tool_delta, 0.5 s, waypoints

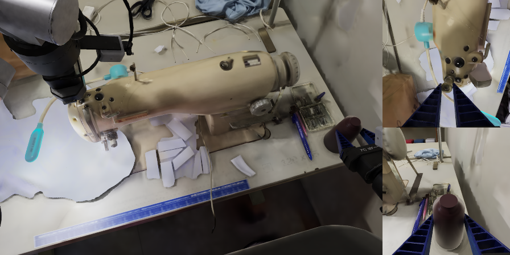R 386 743 372, -23 34 91, 97 0 24, 52. L -228 566 378, -3 98 22, 27 22 -94, 21. Camera 824, 0 89 45, 100 0 0

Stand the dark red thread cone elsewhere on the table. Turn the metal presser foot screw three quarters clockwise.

R500500499500500500530 L500499501500500500515
